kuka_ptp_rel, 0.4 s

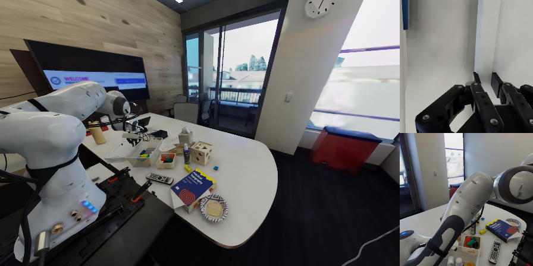R joints 32 73 17 -71 -8 145 5, 503 533 45, -8 18 -98, -59 78 19, 24. Camera -1 -538 660, 78 45 -44, 50 -87 -1

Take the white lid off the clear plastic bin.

PTP_REL {A1 0.70, A2 3.07, A3 -0.44, A4 3.33, A5 -0.35, A6 -0.25, A7 -0.74}
GRIP(0.0)
